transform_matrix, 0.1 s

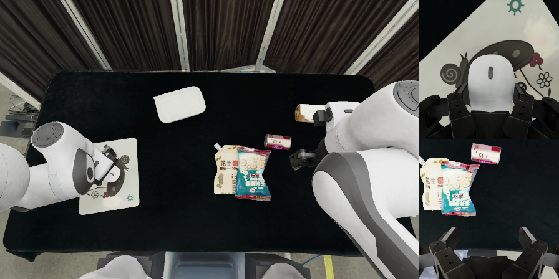R 325 -271 270, 0 0 -100, 5 -100 0, 85. L 339 361 41, -1 1 -100, -88 47 1, 58. Camera 159 -7 853, 36 1 -93, 5 -100 1
right matrix: 0.999 0.047 -0.003 0.325 0.047 -0.999 0.002 -0.271 -0.003 -0.002 -1.000 0.270; gripper: 0.085
left matrix: -0.474 -0.880 -0.007 0.339 -0.880 0.474 0.007 0.361 -0.003 0.009 -1.000 0.041; gripper: 0.058

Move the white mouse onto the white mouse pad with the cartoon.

right matrix: 0.999 0.048 -0.002 0.326 0.048 -0.999 0.001 -0.271 -0.002 -0.001 -1.000 0.270
left matrix: -0.489 -0.873 0.000 0.344 -0.873 0.489 -0.002 0.362 0.002 -0.001 -1.000 0.030; gripper: 0.018
